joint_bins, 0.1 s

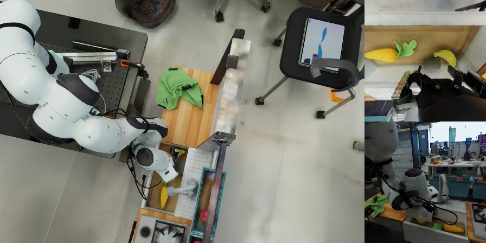R joints -35 74 13 -94 0 185 -36, 613 -227 -44, 35 3 -94, -6 100 1, 82. Camera 643 -250 1227, -5 19 -98, 96 26 0

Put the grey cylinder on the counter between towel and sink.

129 131 128 132 128 127 128 247
